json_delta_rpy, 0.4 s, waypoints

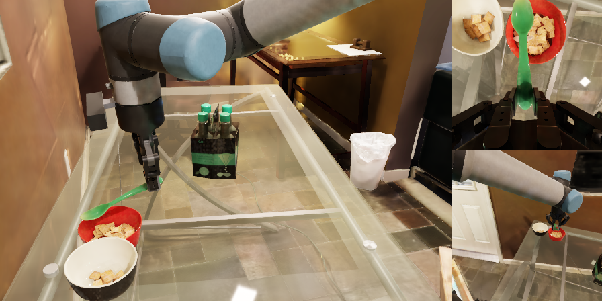R 633 -62 151, -1 -9 -100, 64 -77 6, 20. Camera 295 433 497, 33 -83 -45, -93 -37 0

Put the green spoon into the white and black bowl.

{"arm": {"position": {"x": -43.9, "y": 73.0, "z": -21.6}, "rotation": {"roll": -2.8, "pitch": 8.2, "yaw": -0.8}, "grip": 0.00}}
